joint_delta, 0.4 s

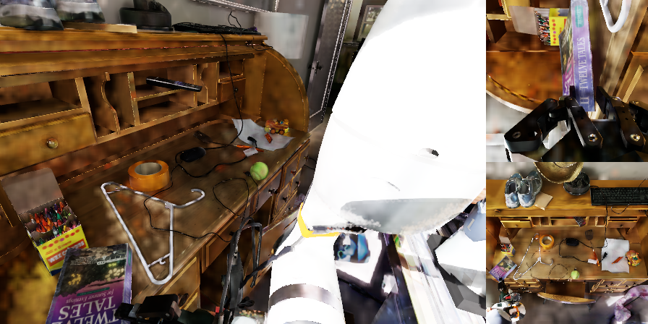R joints 42 55 -3 -121 -149 99 90, 588 306 27, 99 16 -3, -3 0 -100, 30. Camera 369 458 445, 25 -84 -48, -94 -32 7

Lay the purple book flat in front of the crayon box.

R502517498514506500502470
